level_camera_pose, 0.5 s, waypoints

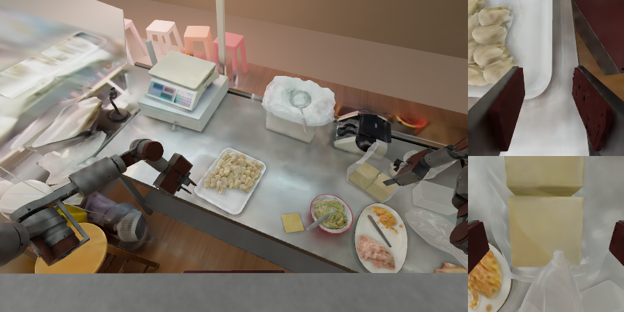R 678 819 494, -12 97 23, 74 -6 67, 84. L -187 865 462, 46 89 -4, -48 21 -85, 33. Base. Camera 960, 0 81 59, 100 0 0
R670705373488597523574494567084 L453716366546589496452521415033 B500500500

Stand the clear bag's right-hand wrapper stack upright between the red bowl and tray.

R670721374488597523574494567084 L453716366546589496452521415034
